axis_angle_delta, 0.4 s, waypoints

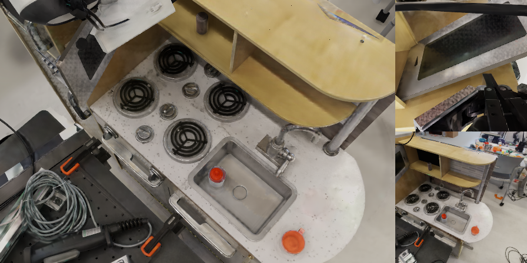R 498 229 446, 5 48 -88, -100 9 0, 1. Camera 267 -284 1062, 29 29 -91, 71 -71 0

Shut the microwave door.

position: -3.7 4.3 -1.1; rotation: -0.24 -0.02 0.97 8.1; gripper: 0.2
